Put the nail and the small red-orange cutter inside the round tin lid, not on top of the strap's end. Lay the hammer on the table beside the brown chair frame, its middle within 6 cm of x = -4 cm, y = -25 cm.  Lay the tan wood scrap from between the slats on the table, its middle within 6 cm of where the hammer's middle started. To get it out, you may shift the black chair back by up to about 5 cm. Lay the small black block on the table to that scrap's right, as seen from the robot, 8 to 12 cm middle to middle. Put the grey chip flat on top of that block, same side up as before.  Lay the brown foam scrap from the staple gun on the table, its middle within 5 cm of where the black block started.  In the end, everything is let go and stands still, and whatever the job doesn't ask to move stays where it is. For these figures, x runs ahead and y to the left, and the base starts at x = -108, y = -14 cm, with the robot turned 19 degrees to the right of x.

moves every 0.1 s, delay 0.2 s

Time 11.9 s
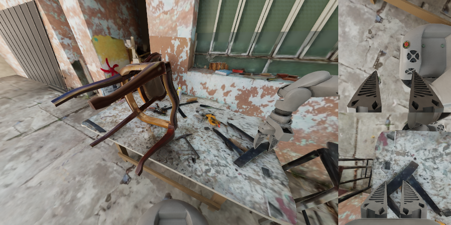C535 R640636340501599486407506536054e630531278 L424725235497600507600503502119e429574176 E500536

R513529472498508504500
R510519482499505502500
R506510492e500497500
R504505497e499495503
R502496509
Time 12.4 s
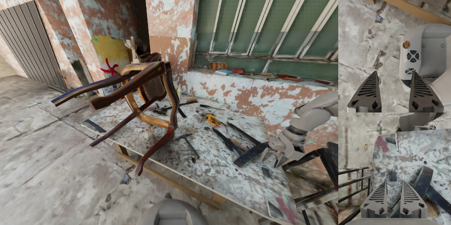C535 R646650325492598482412501548054e632536273 L424725235497600507600503502119e429574176 E500536

R501498505
R502500501
R502501500
hold
hold
